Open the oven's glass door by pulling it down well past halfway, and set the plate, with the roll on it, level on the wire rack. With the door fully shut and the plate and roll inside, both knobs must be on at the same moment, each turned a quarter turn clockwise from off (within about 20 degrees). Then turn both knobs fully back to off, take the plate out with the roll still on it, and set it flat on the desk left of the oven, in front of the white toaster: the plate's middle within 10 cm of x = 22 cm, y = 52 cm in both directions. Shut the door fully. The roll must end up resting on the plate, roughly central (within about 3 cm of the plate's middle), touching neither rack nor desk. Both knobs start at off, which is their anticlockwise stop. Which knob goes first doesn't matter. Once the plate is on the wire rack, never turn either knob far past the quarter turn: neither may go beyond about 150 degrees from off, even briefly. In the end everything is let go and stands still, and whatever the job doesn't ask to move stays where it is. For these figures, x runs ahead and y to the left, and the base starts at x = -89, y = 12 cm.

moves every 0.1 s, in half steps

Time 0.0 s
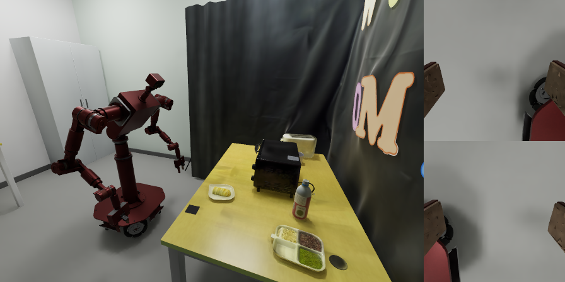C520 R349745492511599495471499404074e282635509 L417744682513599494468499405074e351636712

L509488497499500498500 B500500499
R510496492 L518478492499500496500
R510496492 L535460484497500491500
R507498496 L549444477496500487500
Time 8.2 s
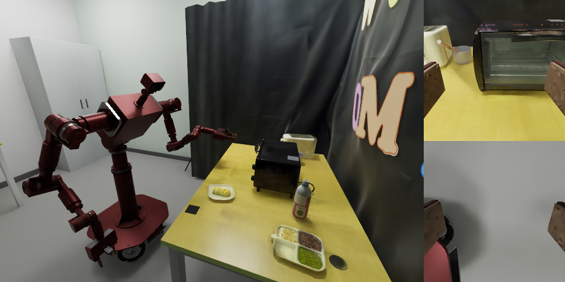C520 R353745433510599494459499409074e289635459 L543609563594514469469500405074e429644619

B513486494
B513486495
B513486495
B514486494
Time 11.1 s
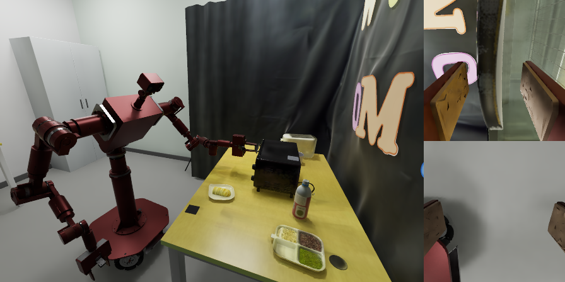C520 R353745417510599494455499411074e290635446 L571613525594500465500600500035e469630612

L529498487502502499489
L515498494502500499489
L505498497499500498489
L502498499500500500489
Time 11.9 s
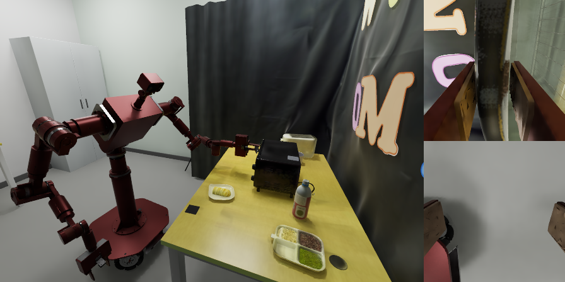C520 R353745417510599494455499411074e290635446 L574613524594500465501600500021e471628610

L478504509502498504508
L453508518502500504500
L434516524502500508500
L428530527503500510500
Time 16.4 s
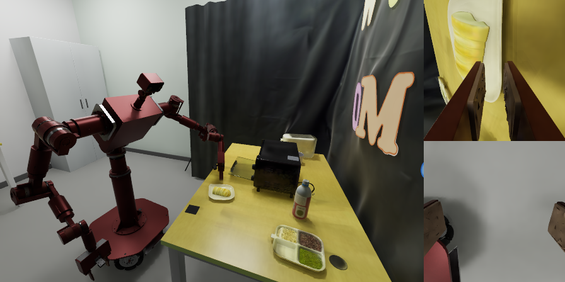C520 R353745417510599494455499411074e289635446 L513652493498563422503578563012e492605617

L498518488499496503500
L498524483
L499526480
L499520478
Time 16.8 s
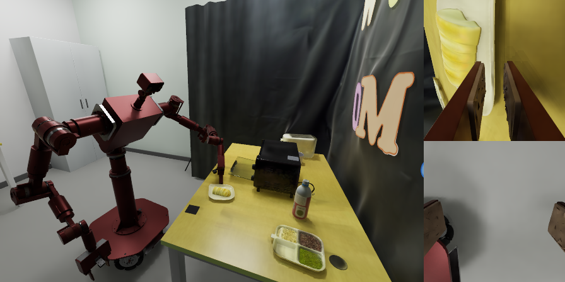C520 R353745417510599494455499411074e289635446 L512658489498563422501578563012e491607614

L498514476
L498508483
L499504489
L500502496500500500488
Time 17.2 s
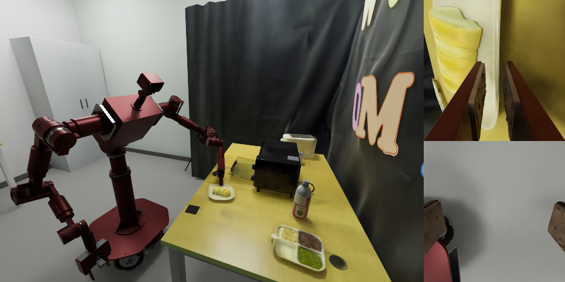C520 R353745417510599494455499411074e289635446 L512659486499563422501578563011e491608610

L500502500500500500488
hold
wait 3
L500492500
L501484502
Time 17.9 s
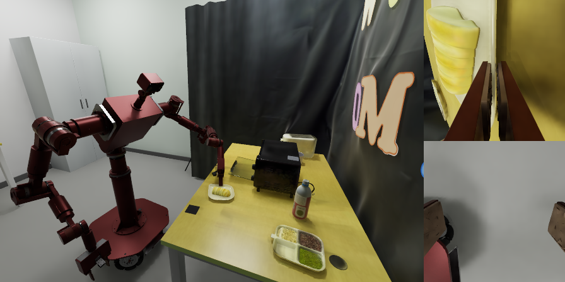C520 R353745417510599494455499411074e289635446 L512659486498563422501578563003e491608610

L506468515499490498498
L512454527499482498498
L521444548501470497498
L530436564500458500498
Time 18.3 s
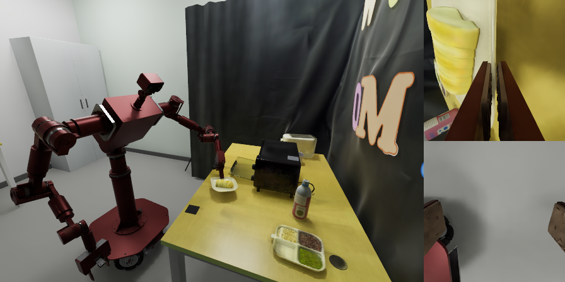C520 R353745417510599494455499411074e289635446 L515648493513563423488578562003e490608618

L537440578501452497498
L539446586501446497498
L544460590501442497498
L547472593502440499498
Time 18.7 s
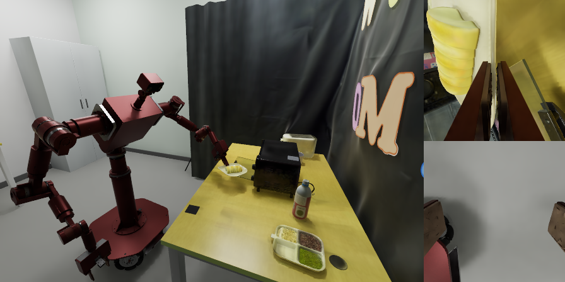C520 R353745417510599494455499411074e289635446 L523638509540563433467578553003e484613626

L553482594502438499498
L558490596501436497498e473536483
L550492585500442500498e478532476
L541494573500450500498
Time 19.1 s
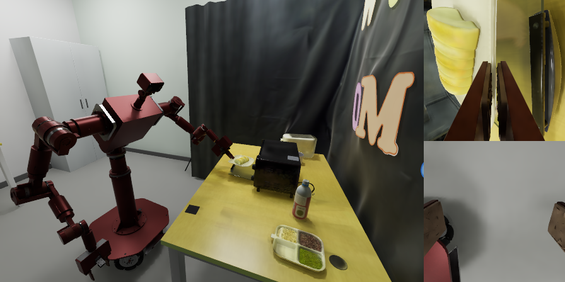C520 R353745417510599494455499411074e289635446 L536635532568563463444577530003e479620624

L529496550502466499498
L519496531500478500498
L510496515500490500498
hold
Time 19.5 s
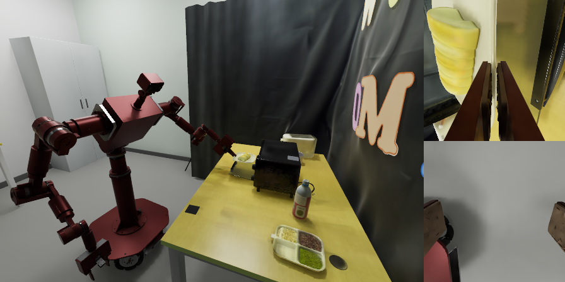C520 R353745417510599494455499411074e289635446 L539635538572564474440577522003e479620622

hold
hold
L517500493
L532500488499500498498
L562500476
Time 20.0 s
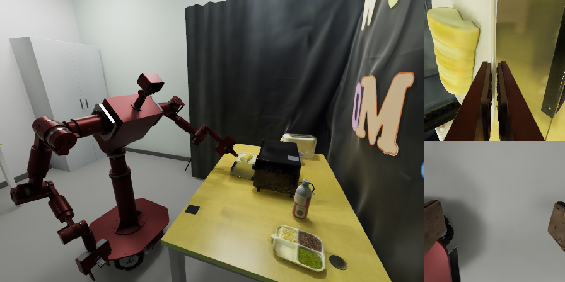C520 R353745417510599494455499411074e289635446 L545635537573563473441577522003e481619620

L587502467498500496498
L599498465
L602500462498500496498
L602500462
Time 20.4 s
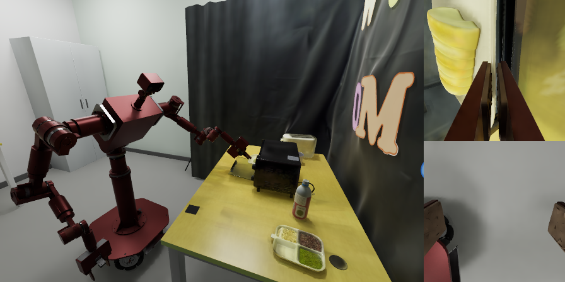C520 R353745417510599494455499411074e290635446 L566636530574561473442579521003e486614613

L598502464498500496498
L576504469
L553510476
L529512487
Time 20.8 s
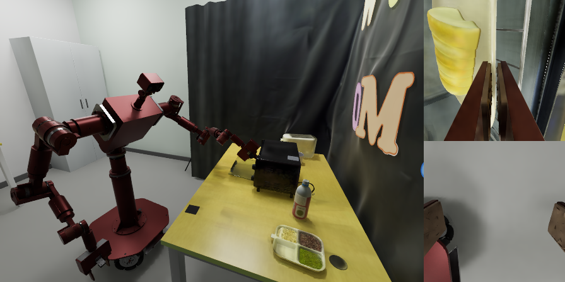C520 R353745417510599494455499411074e290635446 L581638524575560473444580520003e490609604

L512512493
L504508498500500500514
L500500500500500500511
L497498499499500498507
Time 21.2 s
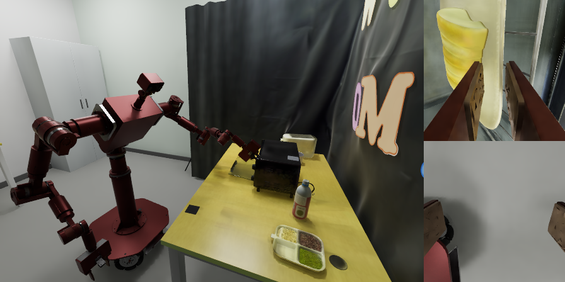C520 R353745417510599494455499411074e290635446 L582638523576559472444581520015e490609603

L498498501
hold
hold
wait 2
L488494502
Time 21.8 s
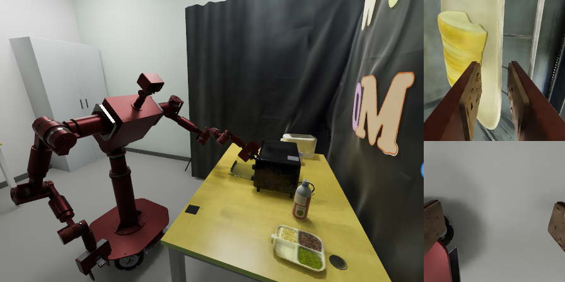C520 R353745417510599494455499411074e289635446 L581638522576559472445581520017e489610604

L476486506498498501500
L445484507479488502496
L416484508463480504500
L392498506450472504493
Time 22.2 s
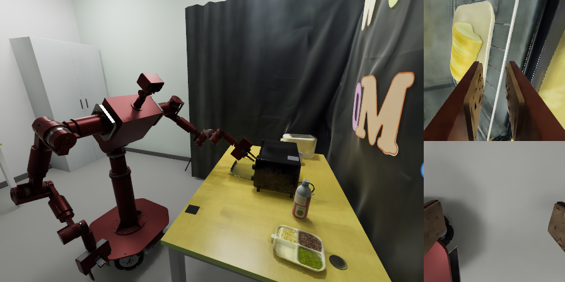C520 R353745417510599494455499411074e289635446 L567634524578554469442582495012e482618608

L379504499438462506493
L376518494431462507491
L377526486425462508493
L380542480422464512500
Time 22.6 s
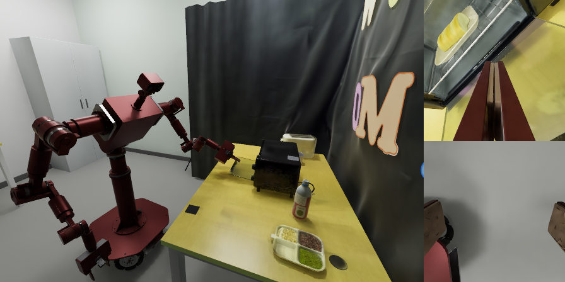C520 R353745417510599494455499411074e289635446 L545636523585542467447563444000e461635608

L386554473420466511500
L406566473424472511500
L426574476432476509500
L470566482454484507500e430510488
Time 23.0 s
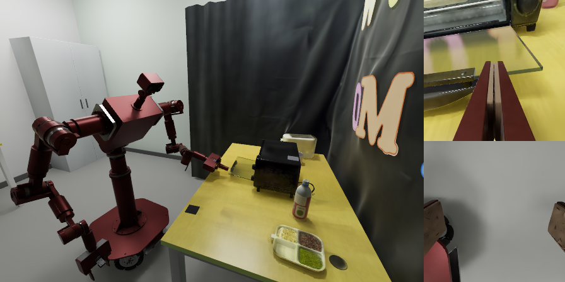C520 R353745417510599494455499411074e290635446 L524650517590528466463509408000e431645605

L508558482472492503500e482502487
L532514483487496500500
L542476485
L540438486
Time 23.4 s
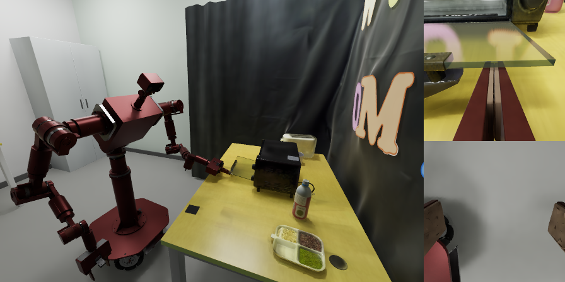C520 R353745417510599494455499411074e290635446 L530652514590527466465501406000e433644601

L532412488
L539408484
L549410481
L560418477
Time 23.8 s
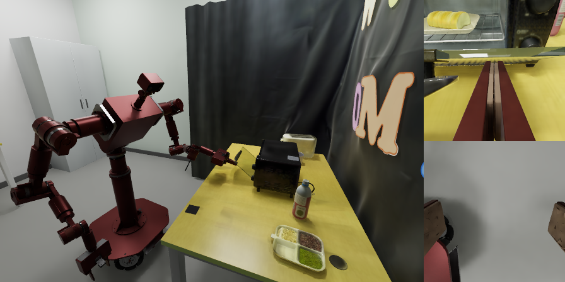C520 R353745417510599494455499411074e290635446 L540633510590526466465501406000e442641593

L570426474
L575440471e584462467
L577452470e583458472
L570466474
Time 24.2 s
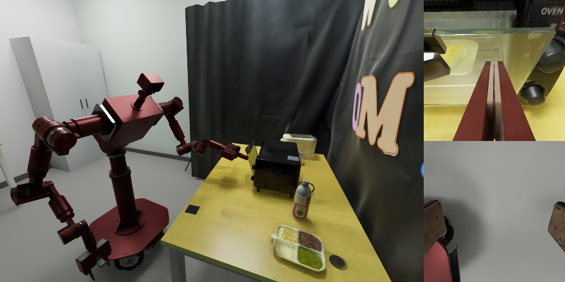C520 R353745417510599494455499411074e290635446 L556622504590526466465501406000e458634585

L560478477
L542486485
L525492491
L512496496
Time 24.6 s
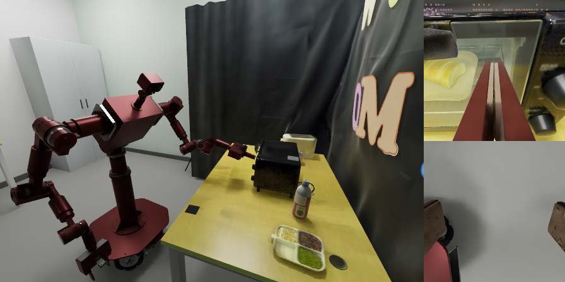C520 R353745417510599494455499411074e290635446 L564619501591526466465501406000e464630582

hold
hold
hold
L488504499498500501514
L476508501498500501506
